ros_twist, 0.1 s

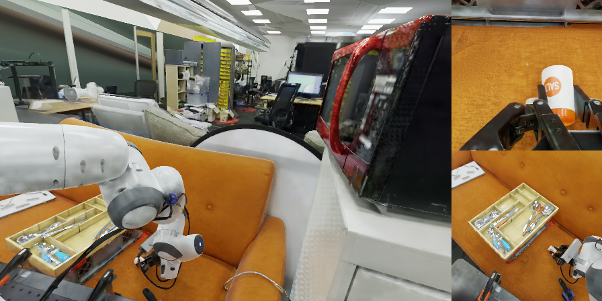R 513 9 16, 9 79 -60, 99 -16 -6, 30. Camera -134 -465 838, 92 19 -35, 22 -97 6

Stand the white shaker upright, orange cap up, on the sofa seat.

twist: {linear: {x: 0.000, y: -0.044, z: 0.047}, angular: {x: -0.64, y: 0.09, z: 0.06}}
gripper: {position: 0.000}
